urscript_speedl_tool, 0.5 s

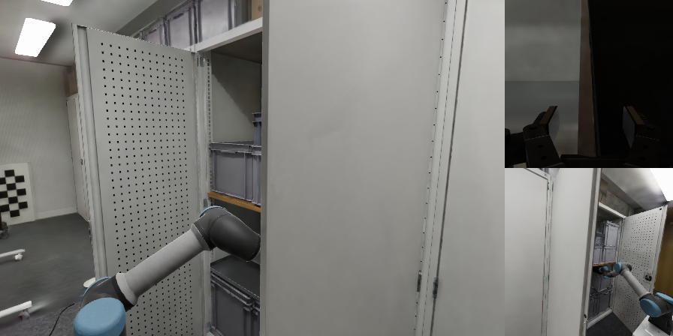R 367 596 1242, 64 47 61, 69 -1 -72, 54. Camera 728, 0 14 99, 100 0 0

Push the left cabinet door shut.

speedl(in_tool([-0.073, -0.077, -0.303, 0.01, -0.01, 0.00]), a=5)
rq_move(0)
